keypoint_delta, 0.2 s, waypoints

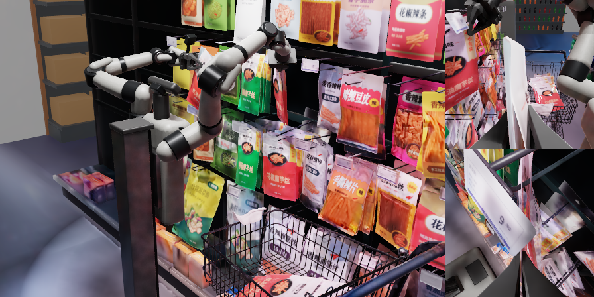R 219 381 1931, 1 68 73, 100 -5 4, 1. L -83 393 2075, 62 6 -78, -78 0 -62, 14. Base. Camera 1768, 0 34 94, 100 0 0

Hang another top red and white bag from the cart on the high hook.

R500500500487500500513498501 L500500500511500508489499491 B500500500
